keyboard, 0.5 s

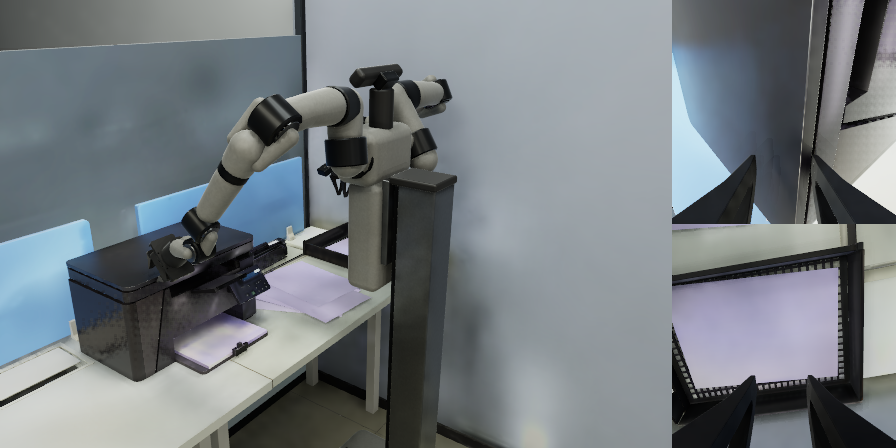R 22 591 1937, -7 100 -6, -68 -1 74, 31. L -423 575 1243, -61 65 45, 54 76 -37, 34. Base. Camera 836, 0 34 94, 100 0 0

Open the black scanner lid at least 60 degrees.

L> a5 r16 w2 z2
